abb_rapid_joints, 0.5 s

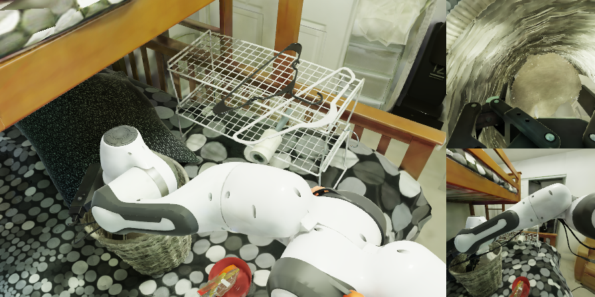R joints 38 56 3 -62 0 126 146, 616 529 154, 8 14 -99, 95 -30 3, 89. Camera 3 396 1000, 70 -15 -70, -21 -98 0
MoveAbsJ [37.7,55.5,3.5,-61.9,0.3,126.2,146.4], vmax, fine, tool0;
g_MoveTo 88.6;

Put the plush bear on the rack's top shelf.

MoveAbsJ [37.6,58.1,3.6,-60.2,0.1,128.5,145.2], vmax, fine, tool0;
